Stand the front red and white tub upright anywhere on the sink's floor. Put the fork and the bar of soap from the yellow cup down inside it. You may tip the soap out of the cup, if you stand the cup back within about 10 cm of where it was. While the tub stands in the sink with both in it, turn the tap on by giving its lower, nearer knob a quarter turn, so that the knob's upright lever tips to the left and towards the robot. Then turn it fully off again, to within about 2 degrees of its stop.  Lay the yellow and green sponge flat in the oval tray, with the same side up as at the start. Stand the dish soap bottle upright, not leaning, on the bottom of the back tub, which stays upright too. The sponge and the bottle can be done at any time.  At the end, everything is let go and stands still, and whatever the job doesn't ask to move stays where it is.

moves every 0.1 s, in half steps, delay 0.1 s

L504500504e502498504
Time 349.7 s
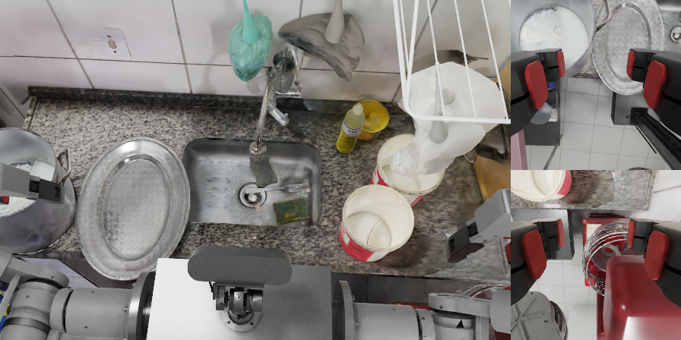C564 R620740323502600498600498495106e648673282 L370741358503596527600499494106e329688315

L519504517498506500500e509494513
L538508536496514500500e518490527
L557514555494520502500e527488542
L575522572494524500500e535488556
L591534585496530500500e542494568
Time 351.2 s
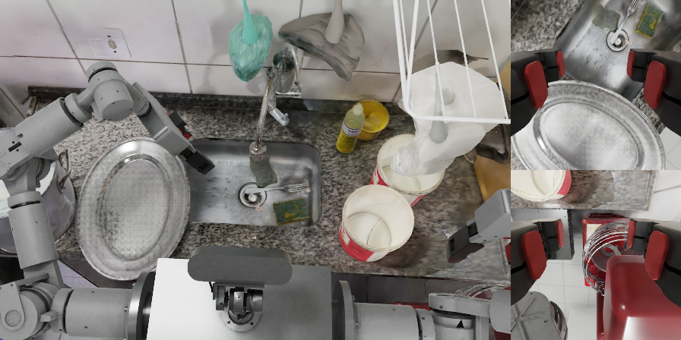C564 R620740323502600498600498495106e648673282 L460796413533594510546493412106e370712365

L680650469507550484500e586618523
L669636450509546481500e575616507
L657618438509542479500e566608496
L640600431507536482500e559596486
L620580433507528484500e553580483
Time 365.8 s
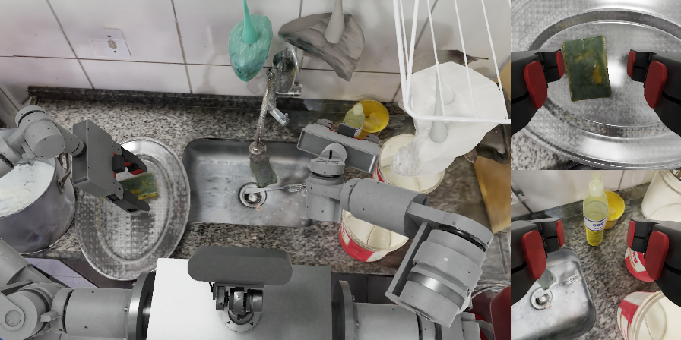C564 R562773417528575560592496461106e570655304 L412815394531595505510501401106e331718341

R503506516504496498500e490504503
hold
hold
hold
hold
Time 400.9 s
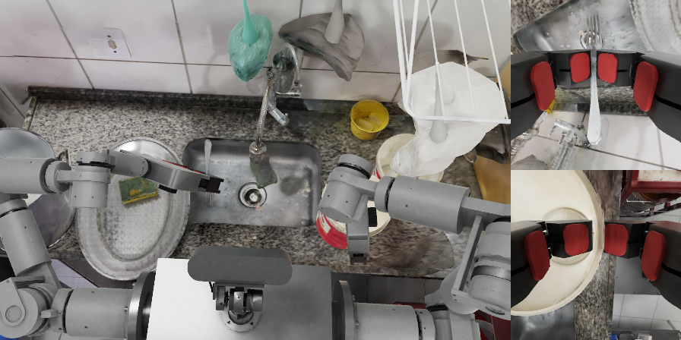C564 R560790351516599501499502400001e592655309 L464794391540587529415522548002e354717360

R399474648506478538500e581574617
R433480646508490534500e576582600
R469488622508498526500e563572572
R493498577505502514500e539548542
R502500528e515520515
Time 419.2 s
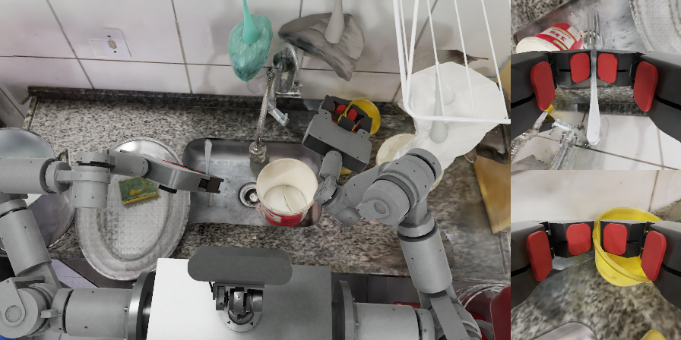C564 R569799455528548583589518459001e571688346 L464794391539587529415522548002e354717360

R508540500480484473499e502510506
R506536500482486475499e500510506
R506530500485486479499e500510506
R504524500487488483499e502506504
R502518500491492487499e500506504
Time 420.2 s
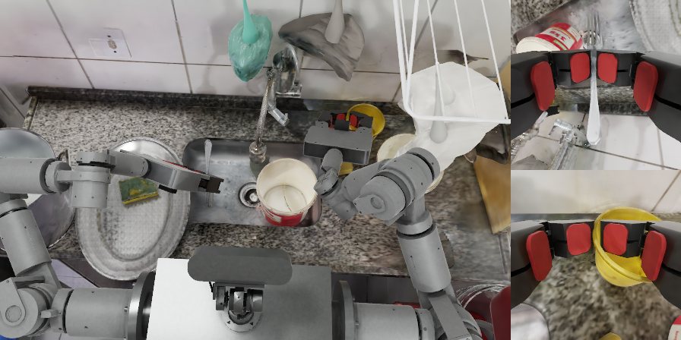C564 R571810455529556577596486474001e572691349 L464794391539587529415522548002e354717360

hold
R500500500500500498540
R500500500500500498540
R500500500500500500540
R500500500500500500540
R500500500500500500540
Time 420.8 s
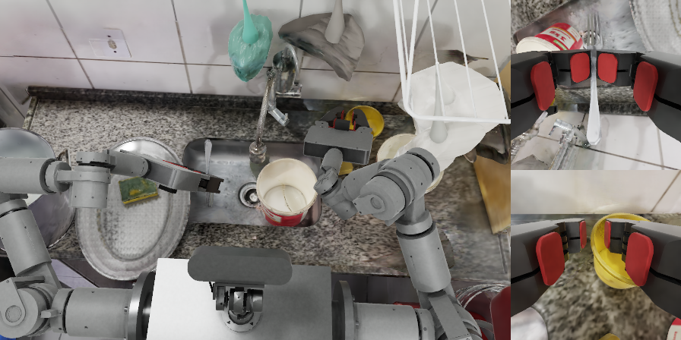C564 R572810455530556577595485474064e572691349 L464794391539587529415522548002e354717360

R500500500500500500529
R500500500500500500516
hold
hold
hold
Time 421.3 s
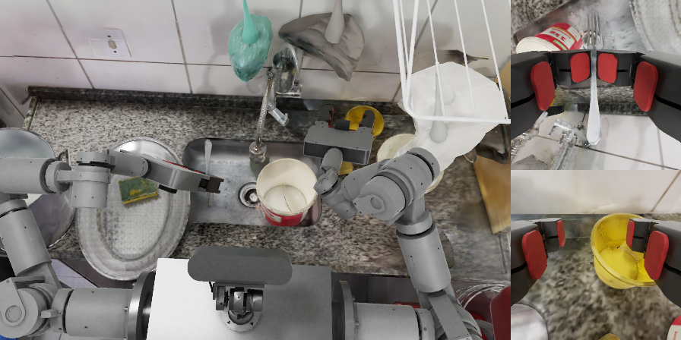C564 R572810455530556577595485474106e572691348 L464794391539587529415522548002e354717360

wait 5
R500494502500502502500e500498500
R502480506502508506500e500492496
R504462506505518510500e498488492
R502452502503524514500e495484490
R498450492501528518500e495478486
R489456477497532522500e493476484
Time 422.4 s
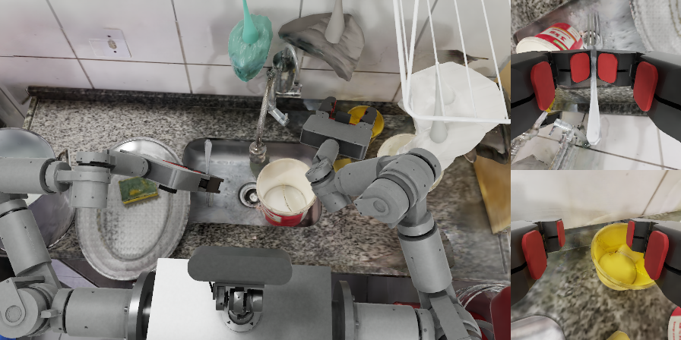C564 R572802456536557574592494461106e571688347 L464794391539587529415522548002e354717360

R475466459493530524500e493476482
R461478444490528527500e495474480
R446486433486524527500e495476480
R436492430483518525500e495478480
R436498432483514523500e495480484
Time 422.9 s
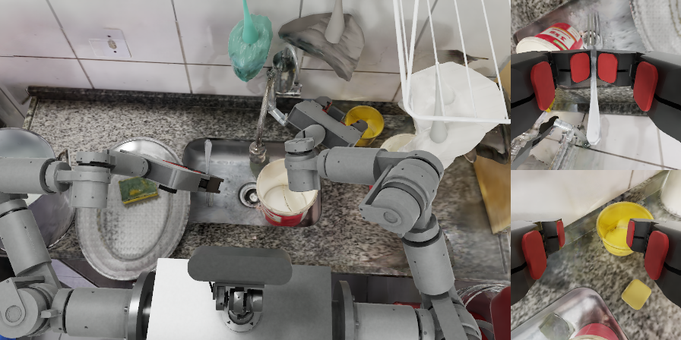C564 R562795443537572559578510438106e570682342 L464794391539587529415522548002e354717360

R447498445485508519500e497486488
R468498466491504511500e500492492
R487500487e498498498
hold
hold
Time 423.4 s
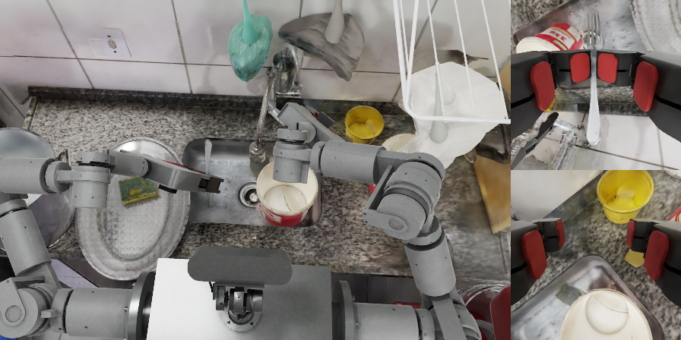C564 R552794433532581550573513433106e569679340 L464794391539587529415522548002e354717360

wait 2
R510504495498504502500e502500502
R533518484490516507500e508506507
R554536467483530513500e515514515
R563546452477540517500e523518521
R551548443471542524500e525522522
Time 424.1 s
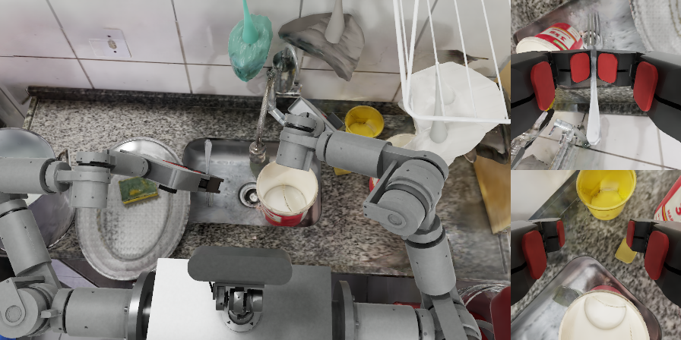C564 R560799428533586538561511422106e571680341 L464794391539587529415522548002e354717360

R533546442472540528500e527520522
R517536447478536525500e527520518
R504524460483526521500e521516515
R497512478489514515500e513512509
R498506492494506506500e502508506
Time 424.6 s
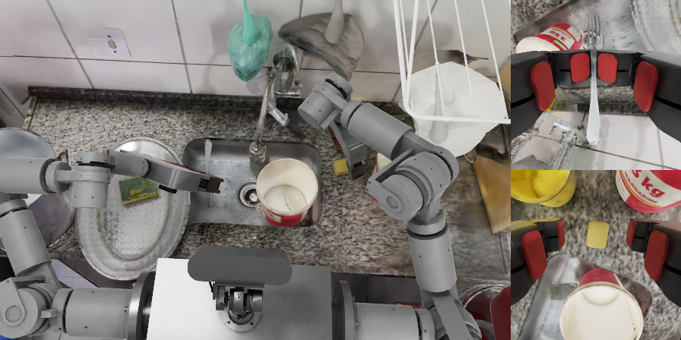C564 R567808416521597510533503406106e578685346 L464794391539587529415522548002e354717360

hold
hold
hold
hold
R500528498e486504499
R502576498500502500500e462514498
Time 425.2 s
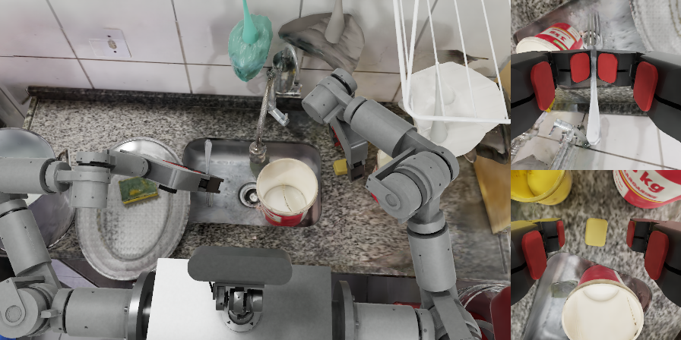C564 R567809416519598508531502405106e577686347 L464794391539587529415522548002e354717360

R504582498e458518499
R502542498e478510499
R500508500
hold
hold
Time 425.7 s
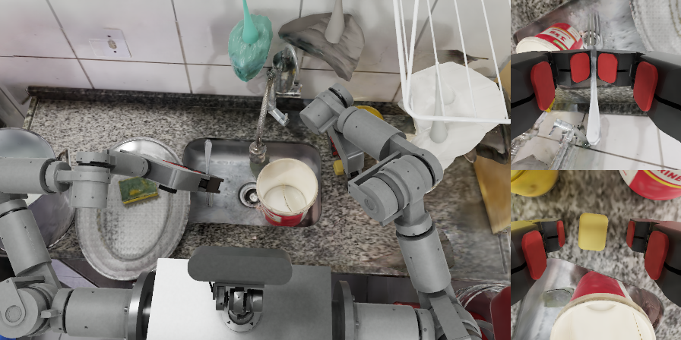C564 R567821415519598508530502405106e572688347 L464794391539587529415522548002e354717360

hold
hold
R500500500500502500460
R500500500500502500460
R500500500500500500460
R500500500500500500460
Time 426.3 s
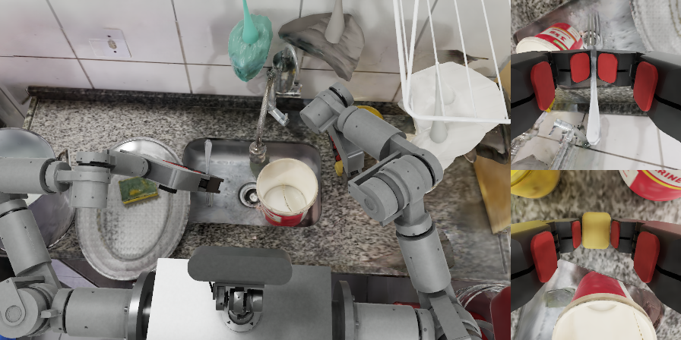C564 R567821415519598508530502404051e572688347 L464794391539587529415522548002e354717360

R500500500500500500467
R500500500500500500492
hold
hold
hold
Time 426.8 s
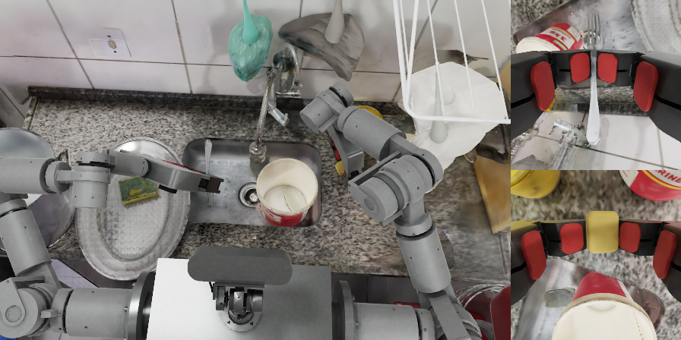C564 R567821415519598508530502404005e572687346 L464794391539587529415522548002e354717360

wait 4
R466478496502504508497e506484492
R389426489507514524497e521454477
R334382478508516536497e530436464
R368396476506510528497e524448466
R443452485503504512497e511476483
R494490496
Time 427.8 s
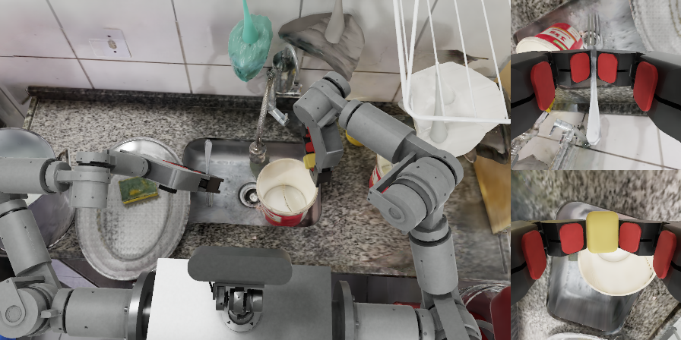C564 R540802411500599512520512403005e576678341 L464794391539587529415522548002e354717360

hold
hold
hold
R463542482498502502497e485514509
R396616436490506507497e457542525
R385628417487506509497e454550527
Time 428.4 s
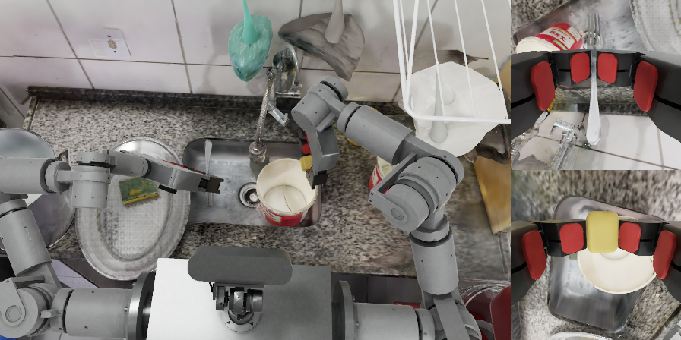C564 R534808408499599511517511402005e575679341 L464794391539587529415522548002e354717360

R443564453492502504497e477526511
R490512493
hold
hold
hold
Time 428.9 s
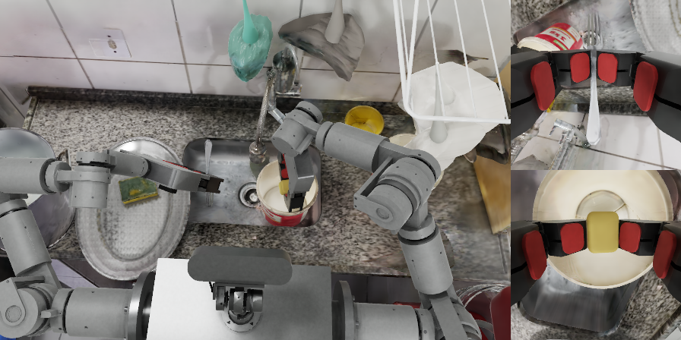C564 R522821399496600506515506401005e570685344 L464794391539587529415522548002e354717360

R500512500500500500514
R500524500500500500507
R500528500500500500507
R500518500500500500491e523520521
R500518498e532524526
R502526500500500500509
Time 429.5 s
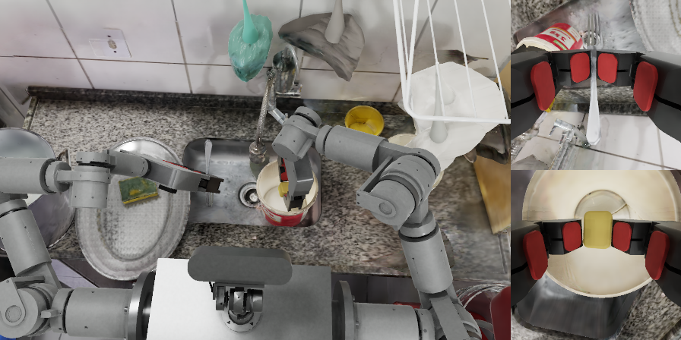C564 R522826399496600506516506401018e571688347 L464794391539587529415522548002e354717360

R500526502500500500514
R500526498500500500520
R500526500500500500521e519528521
R500520500e525530522
R500520498500500500505
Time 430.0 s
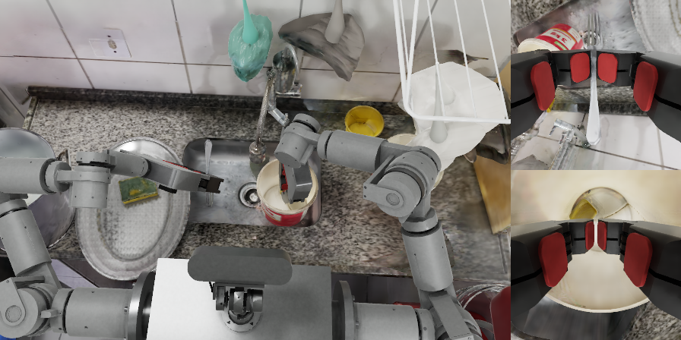C564 R522833399496600506516506401019e574693351 L464794391539587529415522548002e354717360

R500520500500500500508
R500516500500500500505
R500516500500500500510e513520513
R500516500e515524515
R502518500
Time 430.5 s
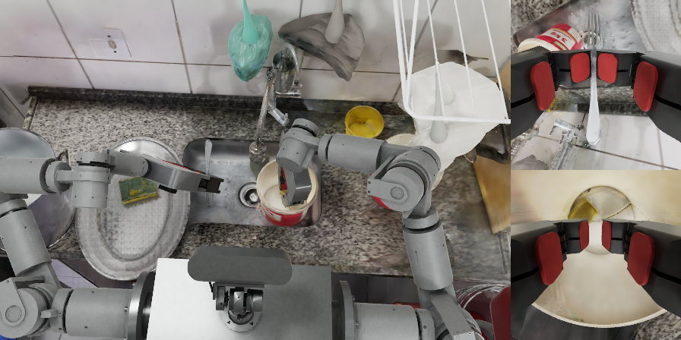C564 R522837399496600506516507401026e576697353 L464794391539587529415522548002e354717360

R500510500500500500508
R500508500500500500514
R500512500
R500512500e509518509
R500510500500500500508e511518509
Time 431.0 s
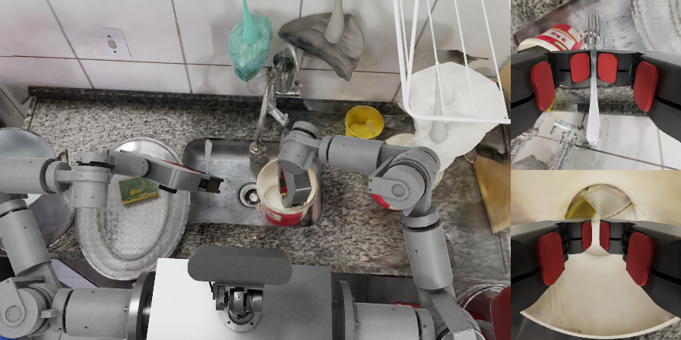C564 R522840399496600506516507401028e577700354 L464794391539587529415522548002e354717360

R500506500
R500506500
R500508500
R500508500
R500506500500500500508
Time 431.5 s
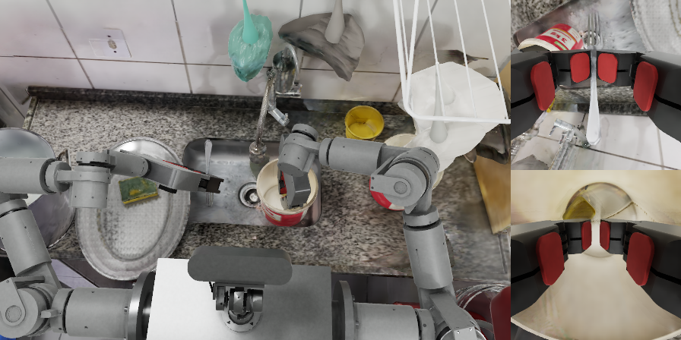C564 R522842399496600506516507401028e578702356 L464794391539587529415522548002e354717360

R500506500500500500505
R500504500
R500504500
R500504500500502500505e506510506
R500504498500502500509e506512506
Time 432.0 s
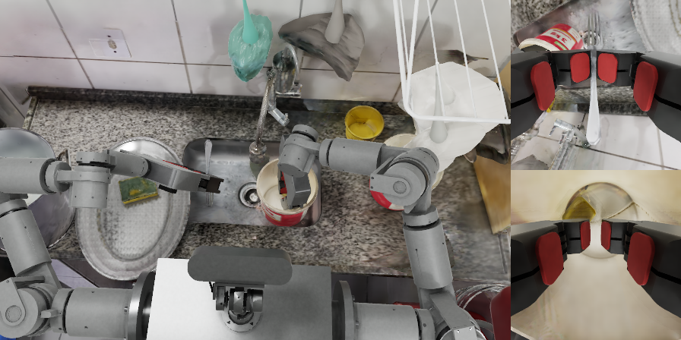C564 R522843399496600506516507401032e578703356 L464794391539587529415522548002e354717360

R500504500
R500504500
R500506500
R500506500500500500506
R500504500
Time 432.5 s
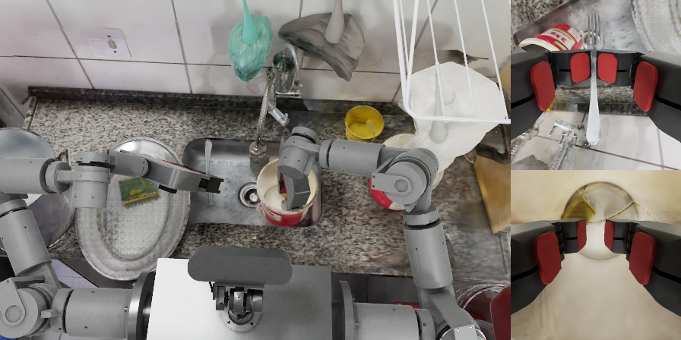C564 R522844399496600506515507401039e579705357 L464794391539587529415522548002e354717360

R500504500
R500504500
R500502500500500500508
hold
hold
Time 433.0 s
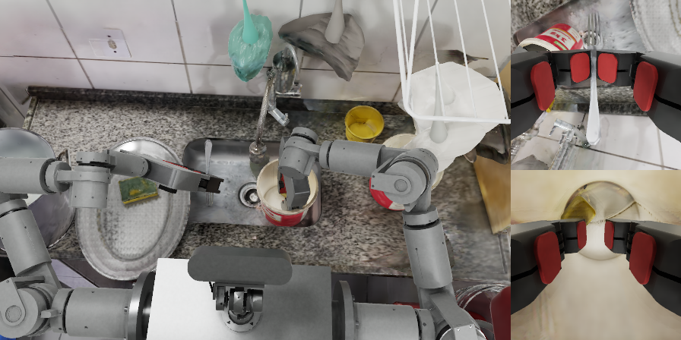C564 R522845399496600506515507401038e579705357 L464794391539587529415522548002e354717360

hold
hold
R500500500500500500506
R500500498500500500505
hold
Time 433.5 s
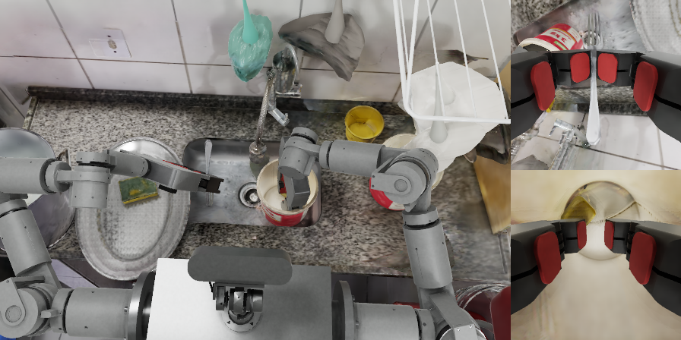C564 R522845399496600506515507401039e579705357 L464794391539587529415522548002e354717360

hold
hold
R500500500500500500506
hold
hold
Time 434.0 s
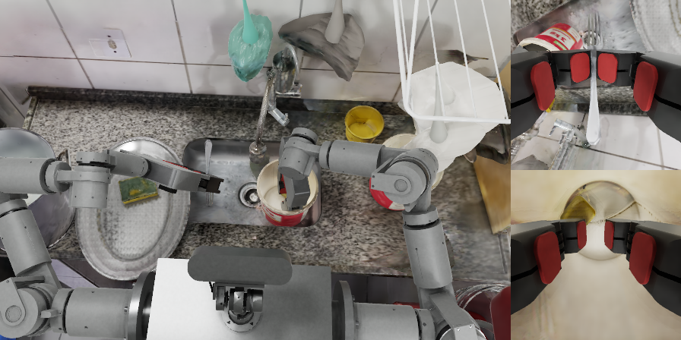C564 R522845399496600506515507401039e579705357 L464794391539587529415522548002e354717360

hold
hold
R498500500500500500508
hold
hold
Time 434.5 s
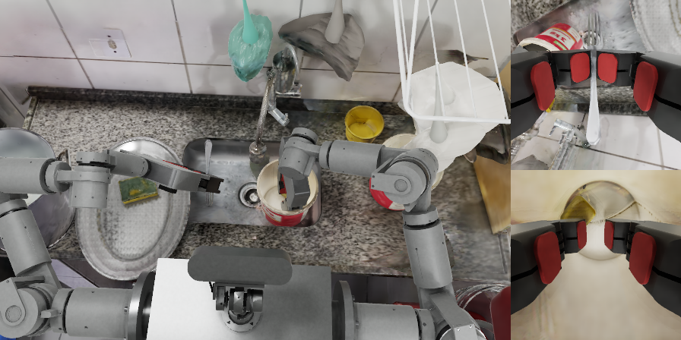C564 R522845399496600506515507401036e579705357 L464794391539587529415522548002e354717360

hold
R500500500500500500506
R500500500500500500505
hold
hold
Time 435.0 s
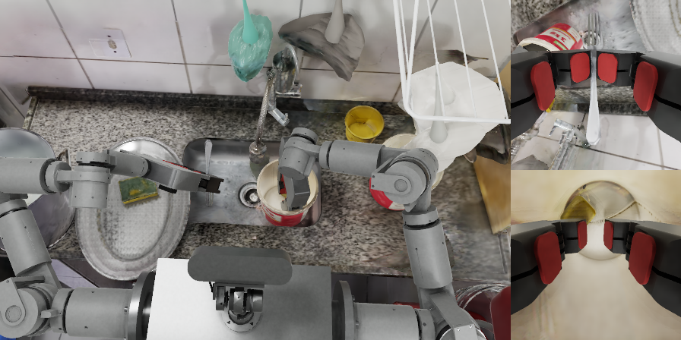C564 R522845399496600506515507401032e579705357 L464794391539587529415522548002e354717360

R500500500500500500505
R500500500500500500505
hold
hold
hold
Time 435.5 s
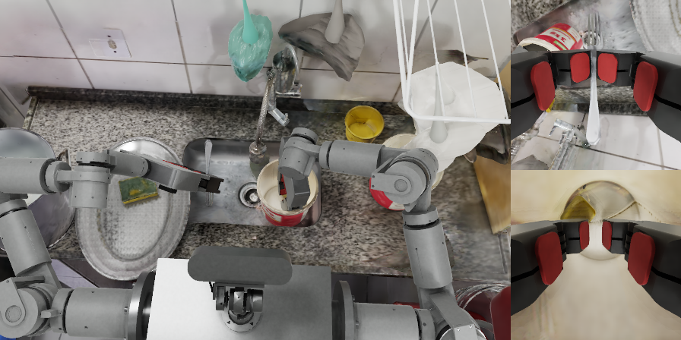C564 R522845399496600506515507401029e579705357 L464794391539587529415522548002e354717360

R500500500500500500508
hold
hold
hold
R500500500500500500505
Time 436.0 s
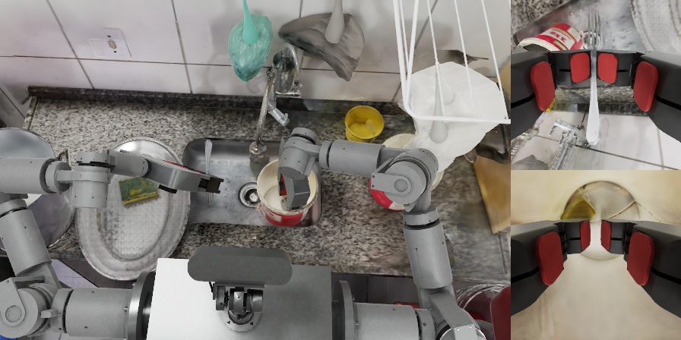C564 R522845399496600506515507401030e579705357 L464794391539587529415522548002e354717360

R500500500500500500505
hold
hold
hold
R500500500500500500508
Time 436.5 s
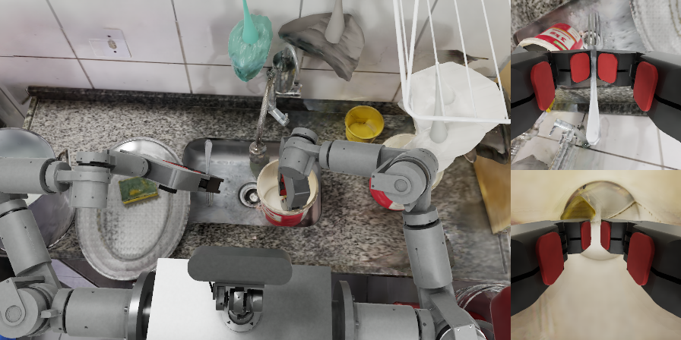C564 R522845399496600506515507401031e579705357 L464794391539587529415522548002e354717360

hold
hold
hold
hold
R500500500500500500505
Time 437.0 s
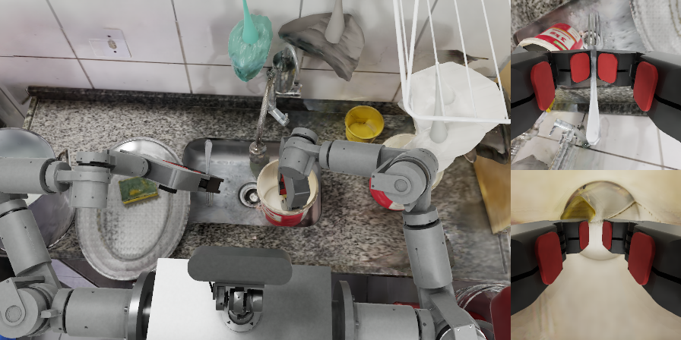C564 R522845399496600506515507401036e579705357 L464794391539587529415522548002e354717360

hold
hold
hold
R500500500500500500507
R500500500500500500505
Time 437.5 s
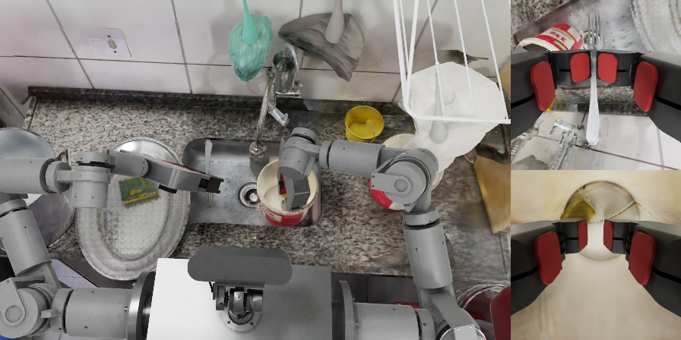C564 R522845399496600506515507401037e579705357 L464794391539587529415522548002e354717360

hold
hold
R500500500500500500505
R500500500500500500505
hold
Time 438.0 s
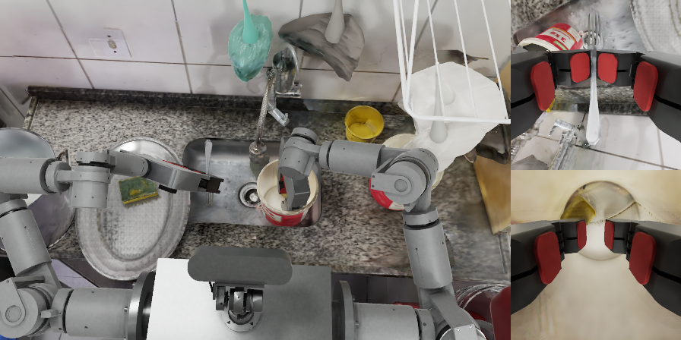C564 R522845399496600506515507401039e579705357 L464794391539587529415522548002e354717360

hold
hold
R500500500500500500505
R500500500500500500505
hold
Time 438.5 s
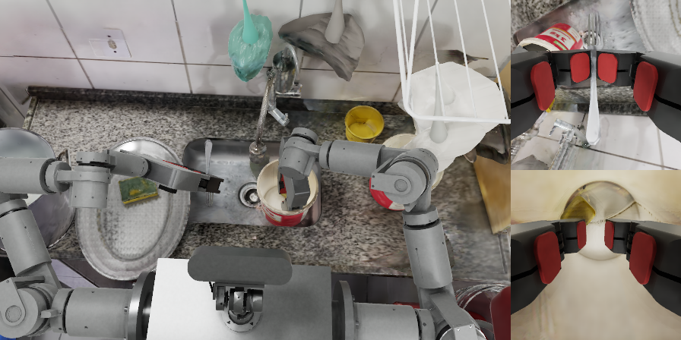C564 R522845399496600506515507401039e579705357 L464794391539587529415522548002e354717360

hold
hold
R500500500500500500506
hold
hold
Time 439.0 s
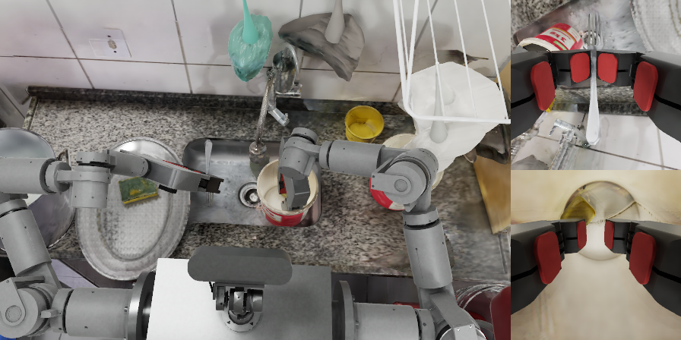C564 R522845399496600506515507401038e579705357 L464794391539587529415522548002e354717360

R500464500500500500510
R500426500500500500513
R500406502500500500510
R500400502500500500512
R502396500500500500509
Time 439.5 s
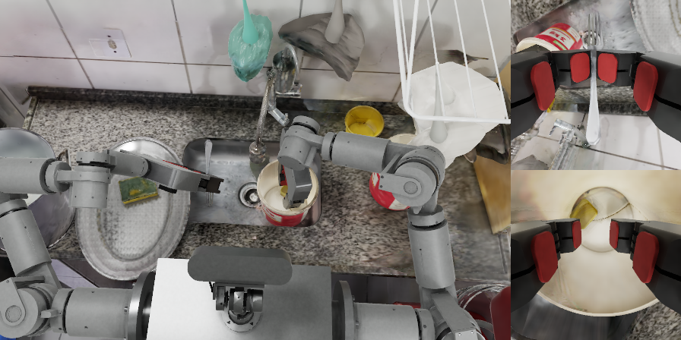C564 R523830399497600506515506401052e580698354 L464794391539587529415522548002e354717360

R500396500500500500510
R500416500500500500540e488452471
R502438498500500500540e484458473
R500468498500500500514
R500492500
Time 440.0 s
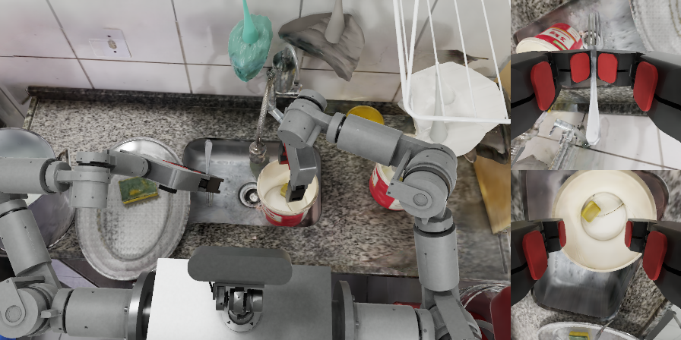C564 R522808400496600507514507401105e579687348 L464794391539587529415522548002e354717360

hold
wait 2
R506498508502496498500e502498500
R526494526510486493500e512492497
R551486553519472489500e528482492
R571476578527458484500e539474488
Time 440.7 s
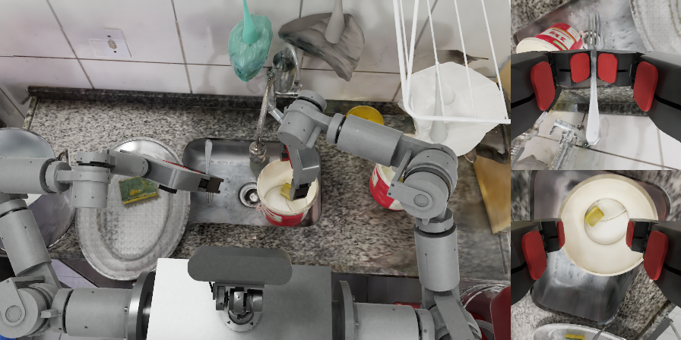C564 R526808403499599511523510403106e581685347 L464794391539587529415522548002e354717360

R578462595533448480500e547470483
R578448601534440474500e553470481
R570436602538430468500e557470478
R554424595538426466500e562470472
R533416582538424464500e562472470
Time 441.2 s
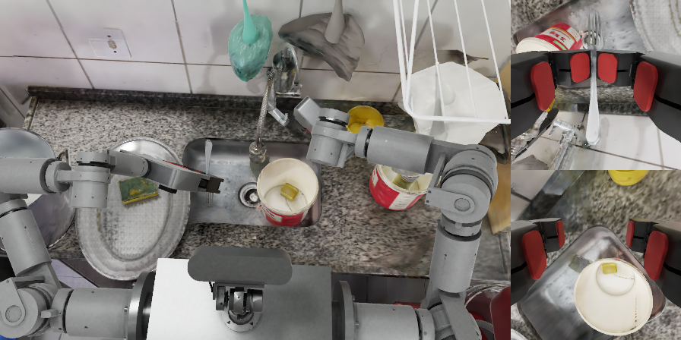C564 R546795428507590543574524438106e594678343 L464794391539587529415522548002e354717360

R514416565536424462500e560476470
R497420546534428462500e554482471
R484430529530438464500e546486473
R477442515524448470500e539490478
R478456505519460479500e531492480
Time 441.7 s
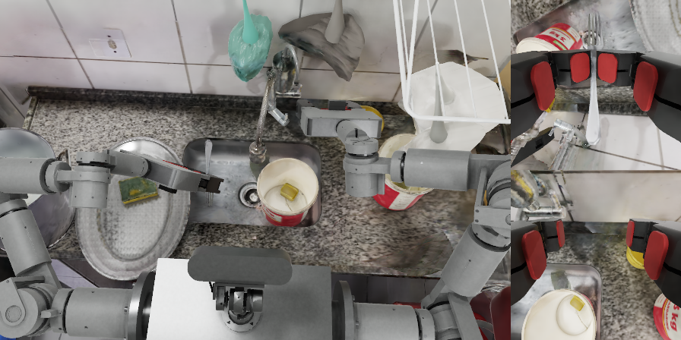C564 R547775441497572569600502502106e608672335 L464794391539587529415522548002e354717360

R486474501511476487500e519496489
R494490500504492494500e506500498
hold
hold
hold
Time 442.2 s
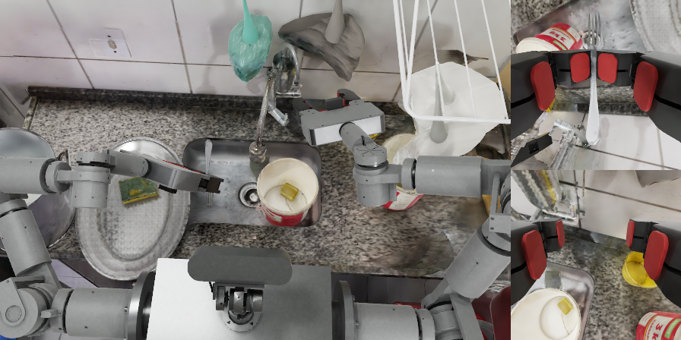C564 R544770441492567574598493517106e612671333 L464794391539587529415522548002e355716361

hold
L510490501500498498498e508490502
L540460502500494494498e528462506
L576424495502490492498e559428508
L603398484503486490498e584398501
L614390471503484488498e597380484
